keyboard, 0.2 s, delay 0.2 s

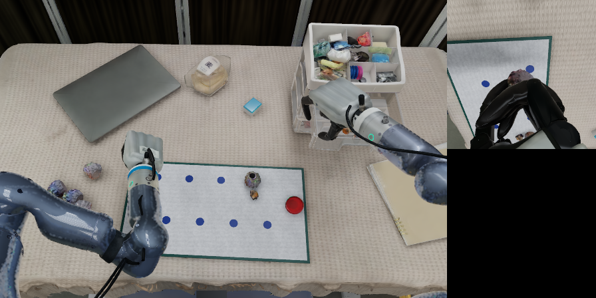R 202 662 427, -33 94 -7, -49 -11 87, 36, tips -17 95 116, -31 128 135, -30 80 81, -46 82 72, -61 84 62. L -169 783 385, 4 100 -1, 9 1 100, 37, tips 22 96 114, 42 131 132, 35 83 74, 52 79 71, 66 78 58. Camera 871, 1 87 49, 100 -1 0

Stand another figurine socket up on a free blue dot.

R> d22 f14 w15 k5 e5 j1 z6 L> d42 w2 e13 x37
